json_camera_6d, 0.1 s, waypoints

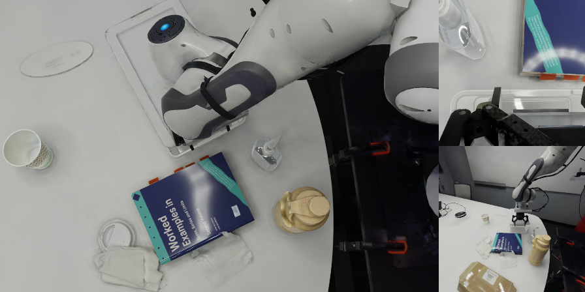R -22 -18 1042, 20 52 83, -88 47 -9, 88. Camera 1130, 0 -21 -98
{"arm": {"position": [-0.022, -0.018, 1.042], "rotation": [0.436, 0.713, -0.550, -0.878, 0.471, -0.086], "gripper": 0.088}}

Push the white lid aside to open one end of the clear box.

{"arm": {"position": [-0.024, -0.019, 1.044], "rotation": [0.453, 0.711, -0.537, -0.872, 0.478, -0.103], "gripper": 0.088}}
